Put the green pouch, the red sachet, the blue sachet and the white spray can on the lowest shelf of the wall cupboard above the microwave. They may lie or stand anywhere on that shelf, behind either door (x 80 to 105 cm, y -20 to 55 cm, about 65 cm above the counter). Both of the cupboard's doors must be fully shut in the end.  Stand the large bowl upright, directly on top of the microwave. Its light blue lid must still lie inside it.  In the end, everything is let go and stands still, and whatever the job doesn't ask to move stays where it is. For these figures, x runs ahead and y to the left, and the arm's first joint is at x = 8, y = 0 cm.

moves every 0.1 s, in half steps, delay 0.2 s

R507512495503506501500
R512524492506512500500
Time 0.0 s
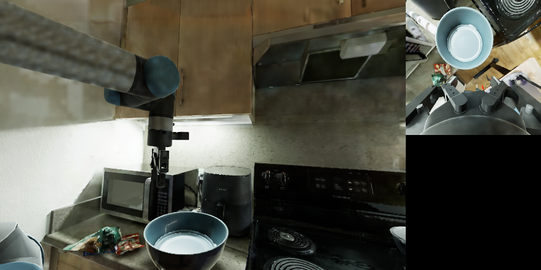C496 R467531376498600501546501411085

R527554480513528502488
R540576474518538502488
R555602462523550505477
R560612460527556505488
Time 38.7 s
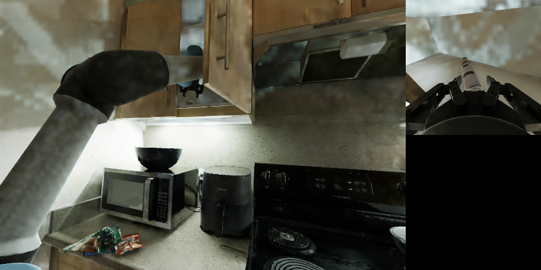C496 R481426489497542591600501503065

R477520347496530499500
R465526349494522502500
R447536360492506501505
R438544365490500501505
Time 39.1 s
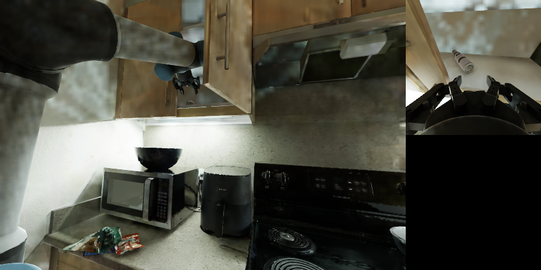C496 R479430462518544588598500480065

R428560379487484498505
R425576388485474499500
R422596410484456495500
R423608423481446494500
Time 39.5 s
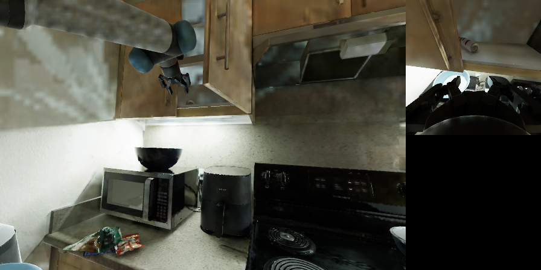C496 R466441440512551585599498487070

R423618436482436489507
R423620438480434490507
R425622441480434490507
R427624441480436492500
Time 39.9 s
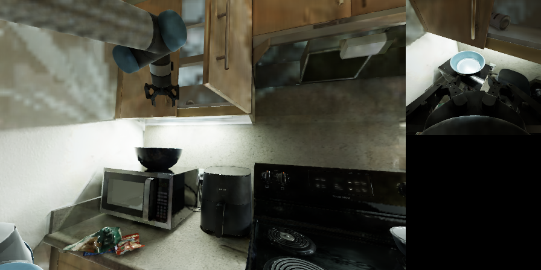C496 R452463427483562577597494526077

R428626444482434491508
R429626448482432489508
R431628460483430487507
R435630472484432484500
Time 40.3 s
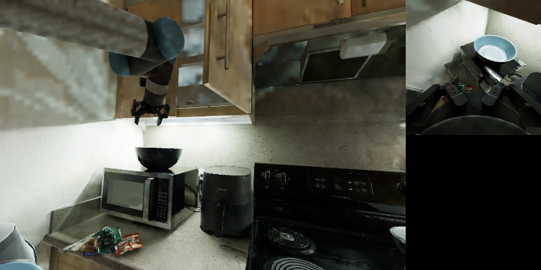C496 R439486417459572555577495564085

R442632486488432483500
R446630496490432482500
R453632510491430480500
R457630521493430479500
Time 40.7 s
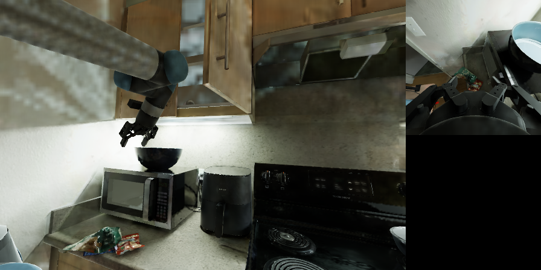C496 R428510414448581528541495591085

R463630534495430479500
R466626541497432478500
R467630545498434477500
R467632545501436478500
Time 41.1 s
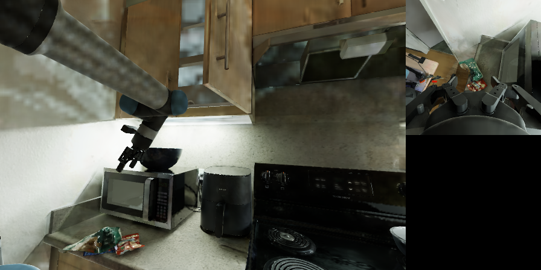C496 R420534419454589501497497600085

R467640533500446483500
R467642522500458487500
R470634504500478494500
R472624497501488496500
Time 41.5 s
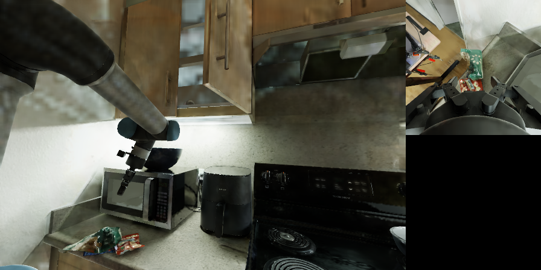C496 R414559426467593487463500593085

R478590493
R485562494
R494528496
R497512497
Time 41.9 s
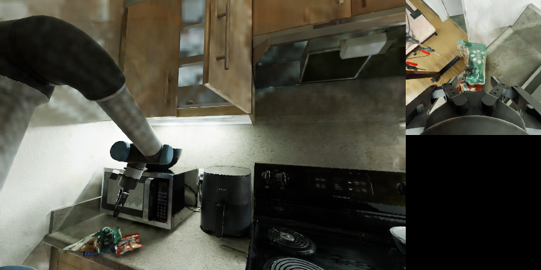C496 R410577425469594486458500591085

hold
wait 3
R495516498
R489530498
R479560495499502503500
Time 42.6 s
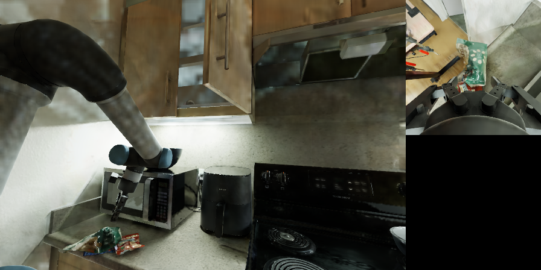C496 R410579425469594486458500591085

R474578492
R473582490
R475570490
R482552491
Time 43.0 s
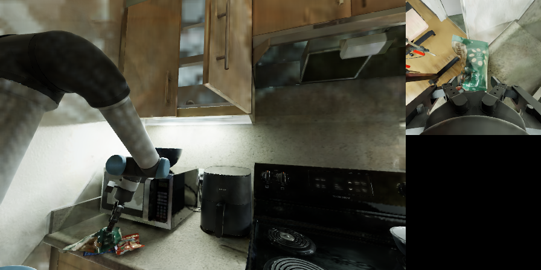C496 R406592424468594485458500591085

R485544493
R492524496500500500460
R495510498500500500460
R499500498500500500460
